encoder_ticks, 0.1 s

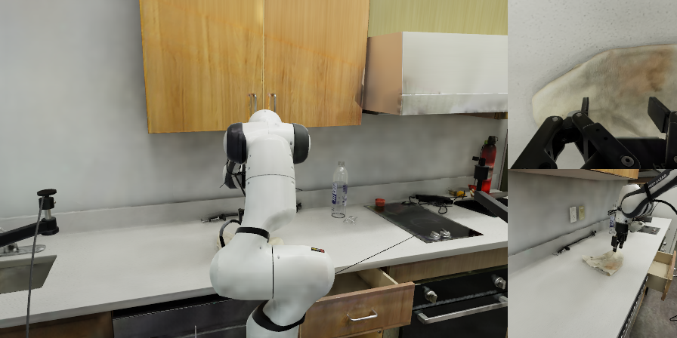R joints -10 30 3 -99 1 133 -8, 679 -87 286, 6 3 -100, 1 100 3, 69. Camera -676 157 890, 96 -17 -24, -17 -98 0
1932,2389,2077,926,2063,3559,1961,69

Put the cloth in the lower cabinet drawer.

1955,2441,2070,1004,2035,3506,1972,69
